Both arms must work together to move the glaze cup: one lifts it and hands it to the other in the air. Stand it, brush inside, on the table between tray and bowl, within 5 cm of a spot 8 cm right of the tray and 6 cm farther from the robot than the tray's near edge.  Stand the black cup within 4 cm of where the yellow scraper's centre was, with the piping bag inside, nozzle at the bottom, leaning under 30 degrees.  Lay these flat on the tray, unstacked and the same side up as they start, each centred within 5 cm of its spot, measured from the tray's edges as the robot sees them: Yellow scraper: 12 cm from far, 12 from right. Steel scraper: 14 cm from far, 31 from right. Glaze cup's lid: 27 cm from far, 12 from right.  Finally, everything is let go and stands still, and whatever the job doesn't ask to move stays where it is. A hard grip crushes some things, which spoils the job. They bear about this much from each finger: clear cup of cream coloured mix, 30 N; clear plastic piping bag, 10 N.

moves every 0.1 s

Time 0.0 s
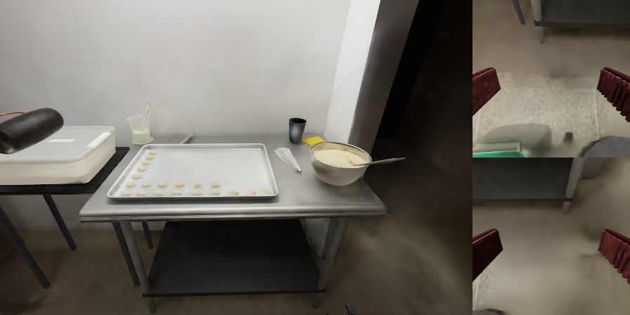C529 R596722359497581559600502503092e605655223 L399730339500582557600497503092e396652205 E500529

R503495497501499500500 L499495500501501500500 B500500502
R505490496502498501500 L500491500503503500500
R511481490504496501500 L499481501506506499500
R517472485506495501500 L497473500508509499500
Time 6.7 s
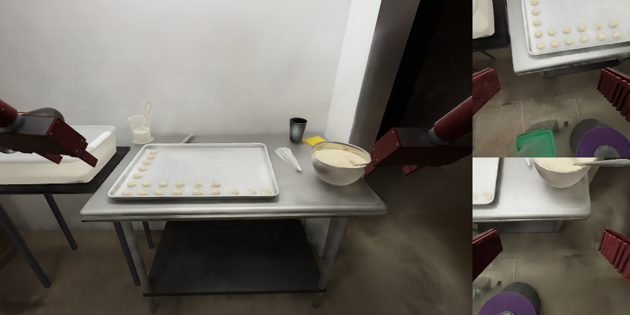C529 R597578376500583556600500500092e657503266 L398573378508582556599500486092e331533273 E500529

B515498500
B518498500
B519497500
B519497500
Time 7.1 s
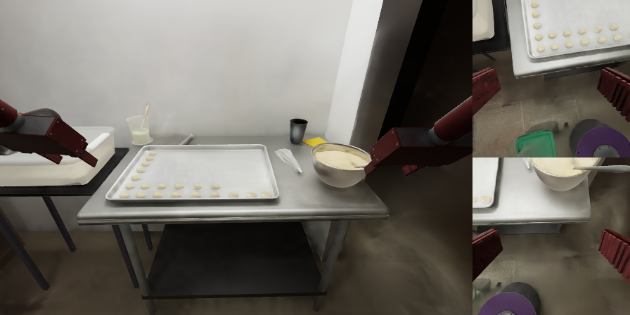C530 R598584377500583556600500500092e658509267 L399579380508582556599500486092e332540274 E500529

B519497500
B519497500
B520497500
B520497500
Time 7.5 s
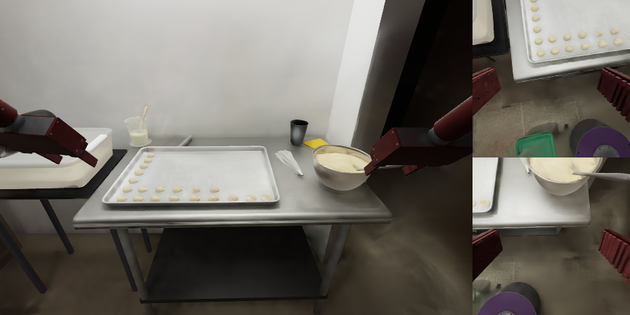C529 R598578370502583556600500497092e654504258 L398574379509582556599500483092e328534275 E500529

B520497500
B519497500
B519497500
B519497501
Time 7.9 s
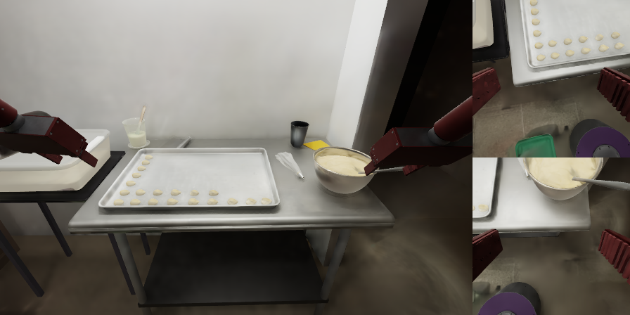C529 R597581375500583556600500500092e656507265 L398577378508582556599500486092e330537273 E500529

B519497501
B519497500
B519497500
B519497500
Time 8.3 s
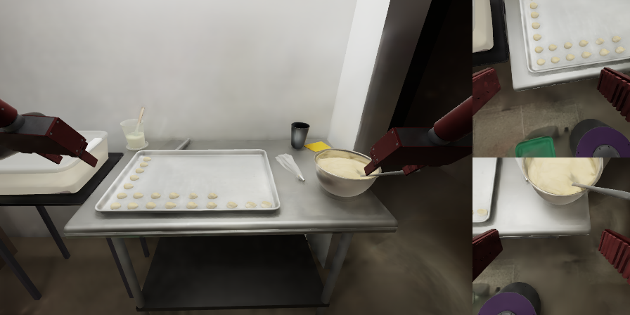C529 R598580372500583556600500500092e657505262 L398575375508582556599500486092e331536269 E500529

B519497501
B520497500
B520497500
B520497500
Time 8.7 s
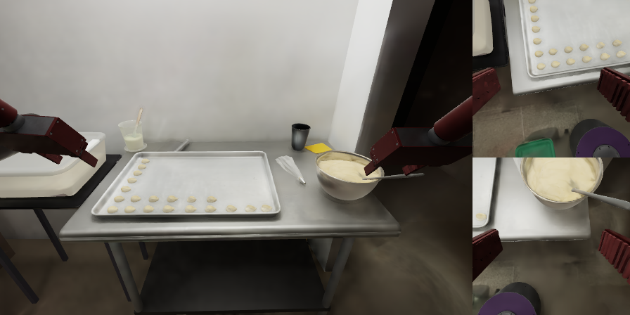C529 R597577376500583556600500500092e657503266 L398573379508582556599500486092e331533273 E500529

B520497500
B519497501
B519497501
B519497500
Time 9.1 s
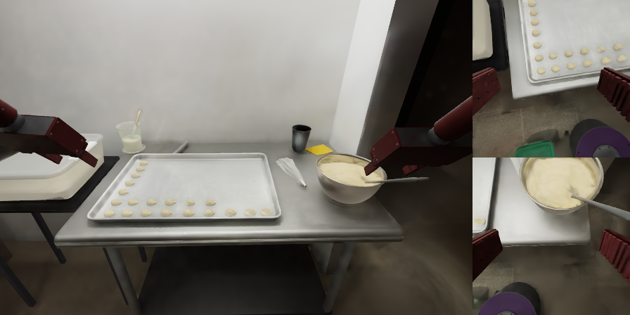C528 R597579375500583556600500500092e656504265 L398574378508582556599500486092e330534273 E500529

B519497500
B519497501
B519497501
B519497500
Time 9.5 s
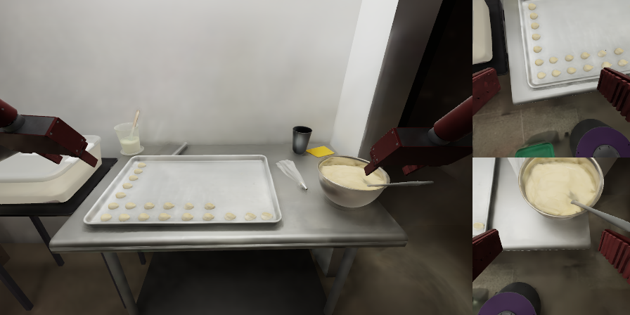C529 R597578374500583556600500500092e657503264 L397573376508582556599500486092e331533270 E500529

B519496500
B520496501
B520497500
B520497500
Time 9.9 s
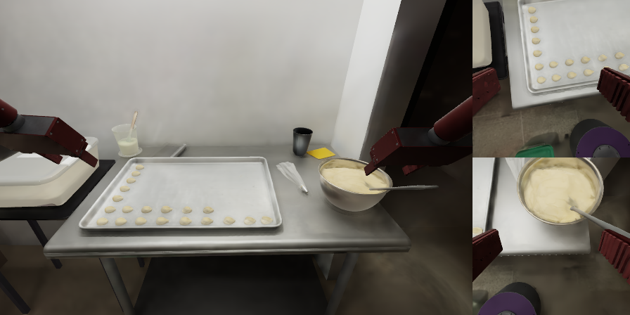C530 R596582374499583556600500502092e658507265 L397577374507582556599500487092e331537267 E500529

B520497501
B519497501
B519497500
B519497500
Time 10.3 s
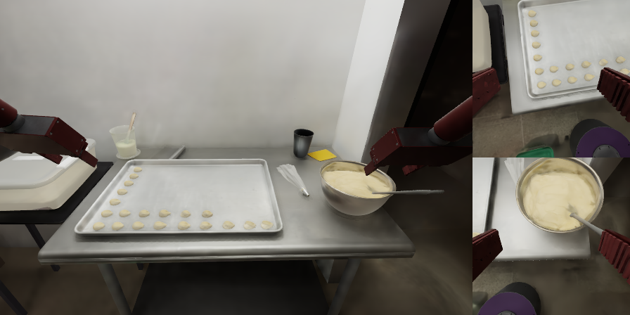C530 R595581373501583556600500499092e654506262 L396576378508582556599500485092e328536273 E500529

B519497500
B519497500
B519497501
B519497501
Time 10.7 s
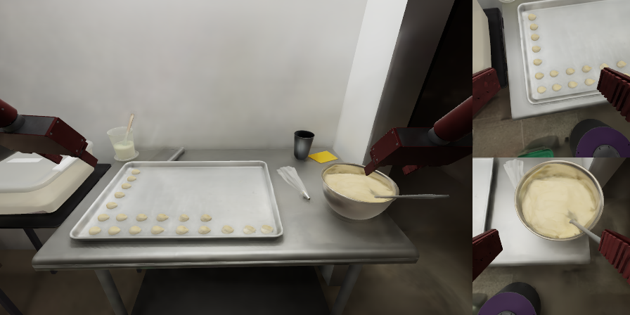C529 R601582370500583556600500500092e660507259 L401577372508582556599500486092e334537266 E500529

B519497500
B519497500
B520497501
B520497500
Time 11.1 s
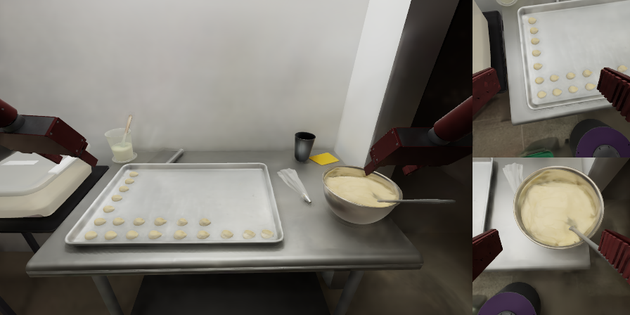C529 R595579373500583556600500501092e656505263 L396575373507582556599500487092e330535266 E500529

B520497500
B519497501
B519497501
B519497500
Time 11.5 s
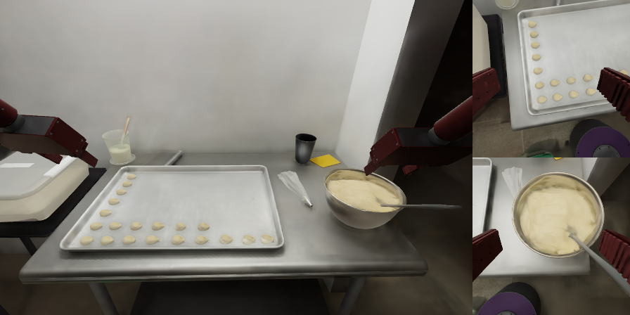C529 R599577369500583556600500500092e658502258 L399572372508582556599500486092e332533266 E500529

B519497500
B519497500
B519497500
B519497501
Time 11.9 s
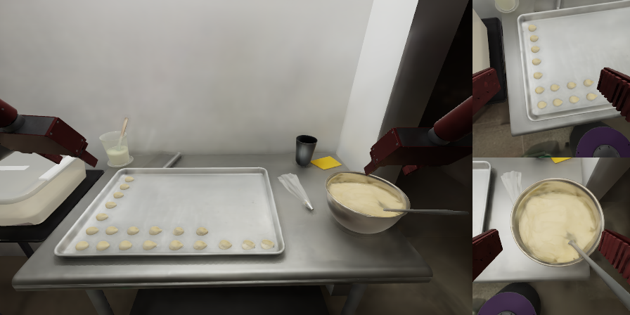C529 R595576379500583556600500500092e655501269 L396571381508582556599500486092e329532275 E500529

B519497501
B519497500
B519496500
B520496500
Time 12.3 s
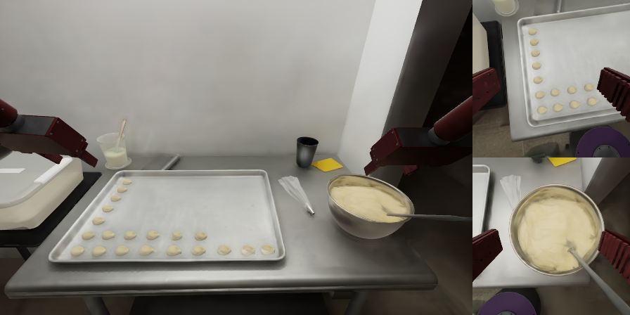C529 R599579375500583556600500500092e659504265 L400574377508582556599500486092e333534271 E500529

B520497500
B520497501
B520497501
B519497500
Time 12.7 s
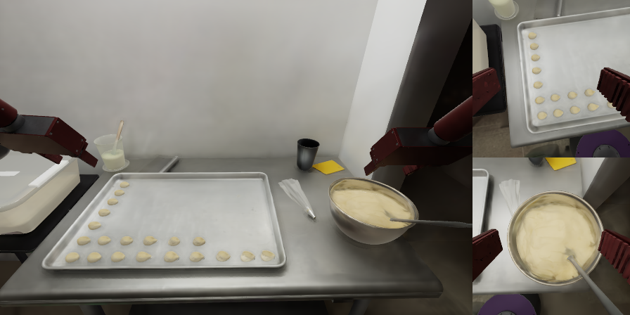C529 R598577372500583556600500501092e658502262 L399572374507582556599500486092e332532268 E500529

B519497500
B519497501
B519497501
B519497500
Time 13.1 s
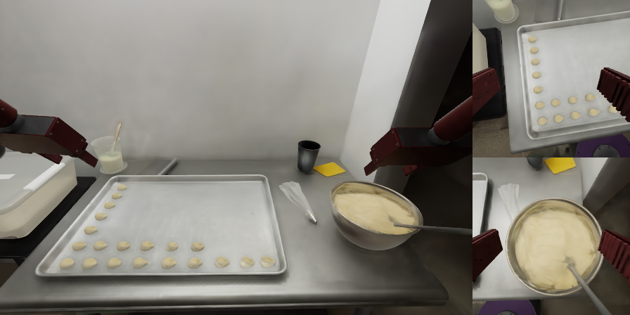C529 R597579374501583556600500500092e656504263 L398574377508582556599500486092e330534272 E500529

B519497500
B519497500
B519497501
B519497501
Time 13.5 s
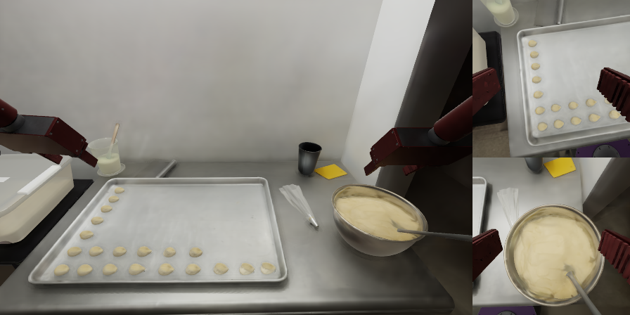C530 R597580371500583556600500500092e656506261 L398576374508582556599500486092e330536269 E500529

B520497500
B520497500
B520497500
B519497500
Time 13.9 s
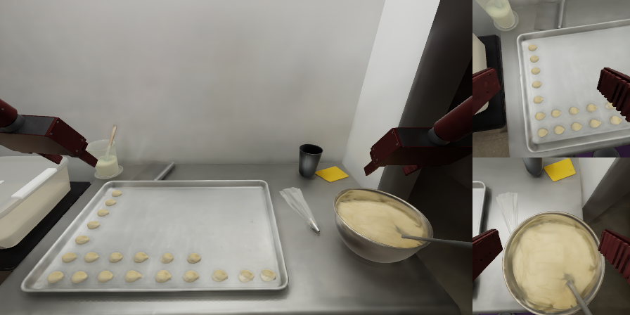C529 R593578376500583556600500500092e652503266 L393573378508582556599500486092e326533272 E500529

B519497501
B519497501
B519497500
B519497500
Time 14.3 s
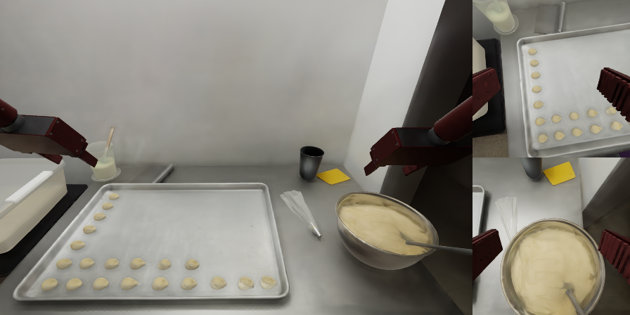C529 R595577374500583556600500501092e656502264 L396572375507582556599500487092e329532269 E500529

B519497500
B519497500
B519497500
B520496501
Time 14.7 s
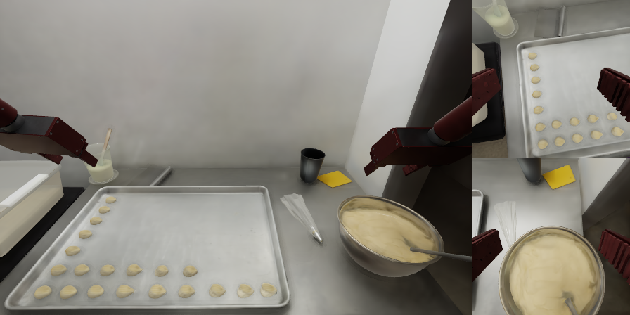C529 R598579375500583556600500500092e657504265 L398574377508582556599500486092e331534271 E500529

B520496501
B520497501
B519497500
B519497500
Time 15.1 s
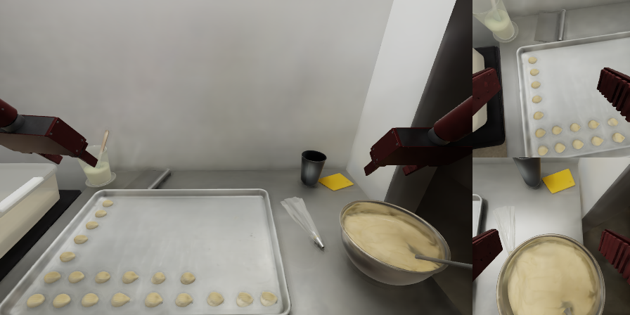C530 R598580371501583556600500500092e657505260 L398575375508582556599500486092e331535269 E500529

B519497500
B519497501
B519497501
B519497500
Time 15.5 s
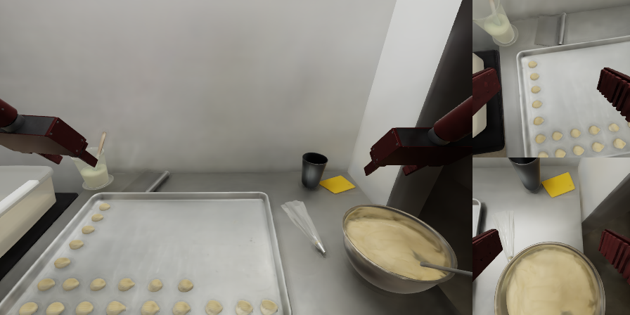C530 R594581372500583556600500500092e653506262 L394576375508582556599500486092e327536269 E500529

B519497500
B519497500
B520497500
B520497501
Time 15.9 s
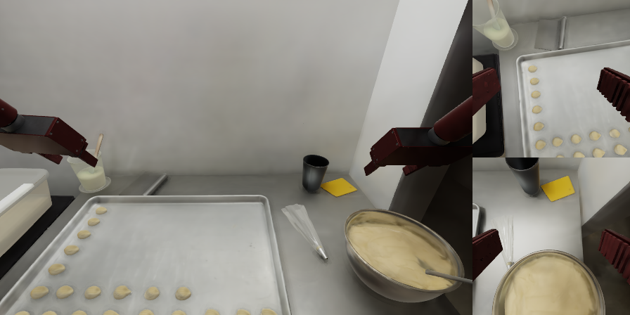C529 R596577376500583556600500500092e656502266 L397572378508582556599500486092e330532272 E500529

B520497501
B519497500
B519497500
B519497500
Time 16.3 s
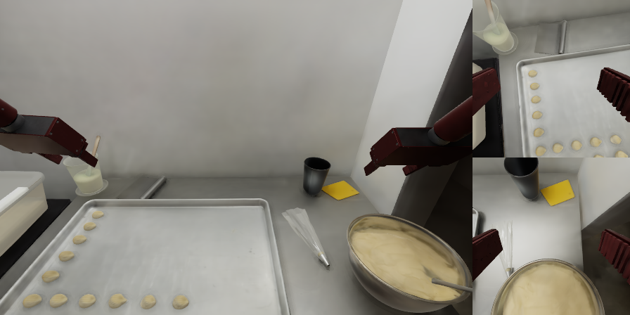C529 R596579373501583556600500499092e655504262 L397574378508582556599500485092e329534273 E500529

B519497501
B519497500
B519497500
B519497501
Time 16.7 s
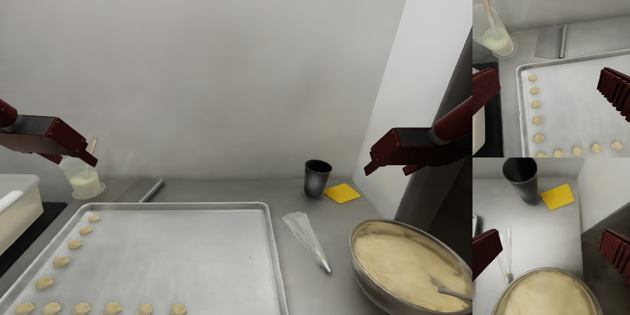C529 R598581374500583556600500500092e657507263 L398577376508582556599500486092e331537271 E500529

B519497501
B520497500
B520497500
B520497500
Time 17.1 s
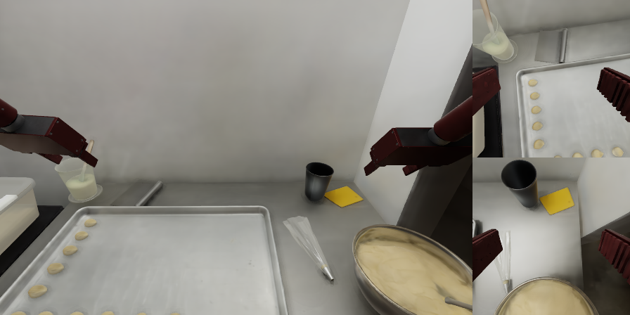C529 R596578373501583556600500499092e655503262 L397573377508582556599500485092e329534272 E500529

B519496500
B519496501
B519497501
B519497500
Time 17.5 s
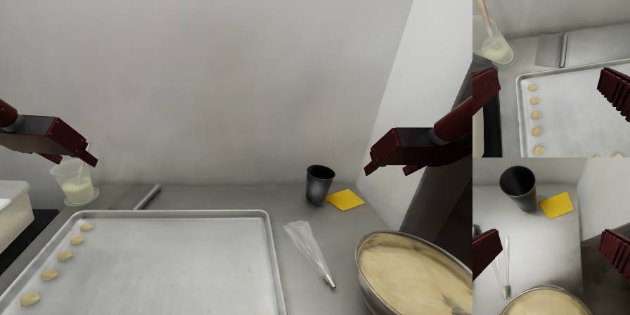C528 R597574371501583556600500499092e656499261 L398569376508582556599500485092e330530271 E500529

B519497500
B519497500
B519497501
B514497501
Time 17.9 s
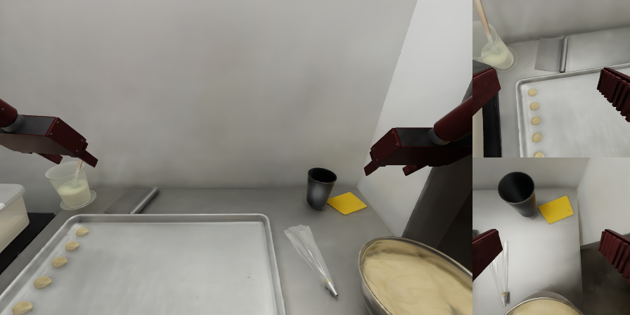C529 R599577376500583556600500501092e660502266 L399572376507582556599500487092e333533269 E500529

B510498500
B505499500
hold
hold
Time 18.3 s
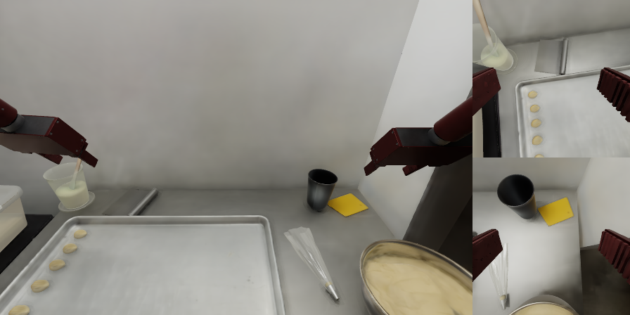C529 R595582371500583556600500500092e654507261 L395577373508582556599500486092e328538268 E500531

hold
E500628
E500628
E500584
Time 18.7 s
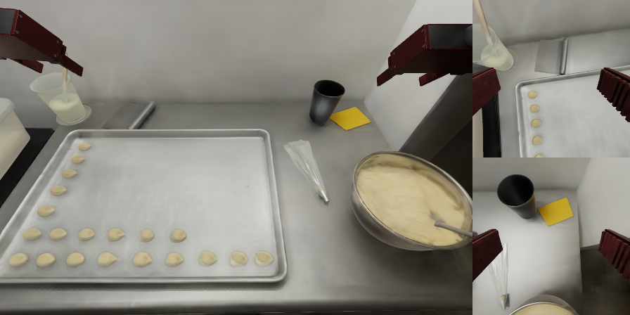C550 R600573369501583556600500499092e658499258 L401568375508582556599500485092e332529270 E500550

E500522
hold
hold
R495504505499499500500
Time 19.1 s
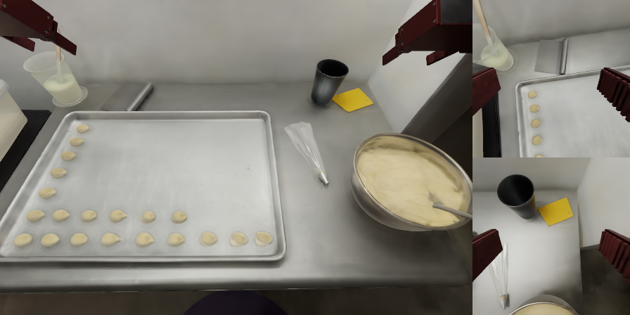C554 R597571372500583556600500500092e655496263 L397566374508582556599500486092e330526269 E500554

R490508510497498499500
R479516521494497497500
R468523531492497496500
R459530537490496496500
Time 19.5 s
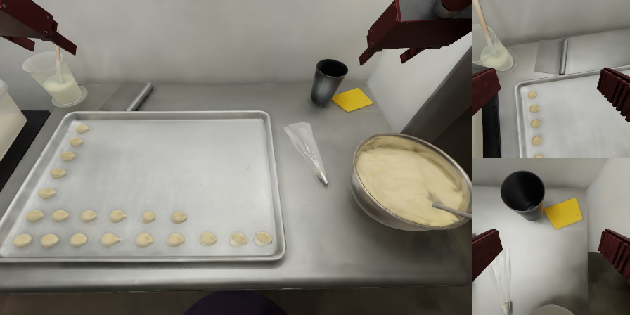C554 R587578383502588548600496504092e643498277 L397566374508582556599500486092e330526269 E500554

R456533541489495496500
R458533539490495495500
R459531536490495496500
R466525529492496497500
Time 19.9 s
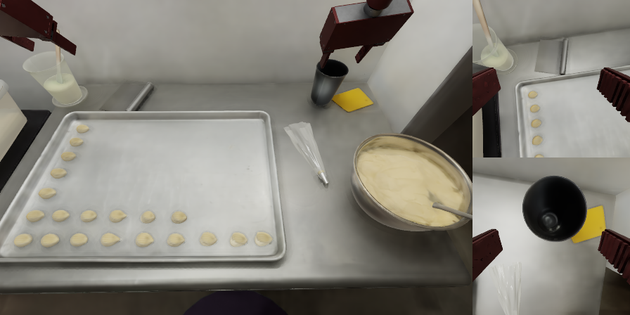C554 R571590399504593536599491513092e620508298 L397566374508582556599500486092e330526269 E500554

R475519524494498498500
R483514514496498498500
R489509508498499499500
R495504504
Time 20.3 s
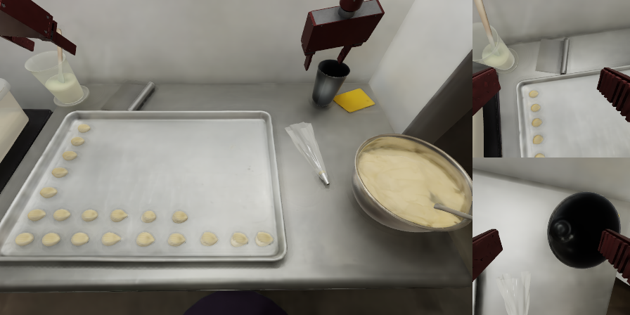C554 R564594405505595531598490515092e608515305 L397566374508582556599500486092e330526269 E500554

R499502501
hold
hold
R500505500500500500460
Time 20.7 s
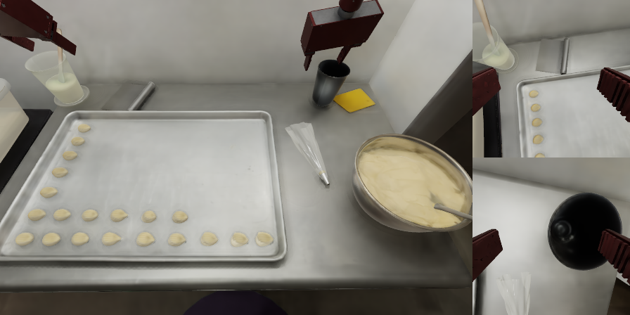C554 R564595405505595531598489515081e608516305 L397566374508582556599500486092e330526269 E500554

R500511501500500500460
R500517503500500500460
R501521505500500500473
R502521506499500500490
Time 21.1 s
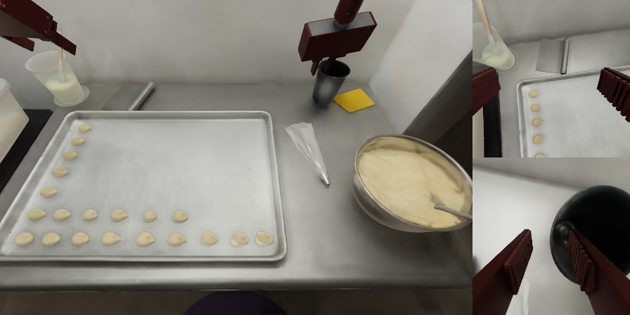C554 R564602406505595530598490516032e608519306 L397566374508582556599500486092e330526269 E500554

R502520506
R500515504
R500510502
R501505501
